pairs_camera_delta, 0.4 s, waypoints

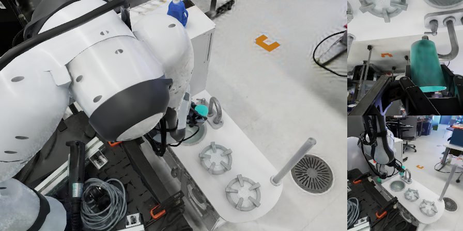R 95 -6 1024, 63 19 76, -39 -77 51, 47. Camera 1113, 0 -52 -86

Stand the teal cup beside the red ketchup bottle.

position x=-160 y=-83 z=-23 rotation rx=-1.7 ry=-9.9 rz=-15.8 grip=-40
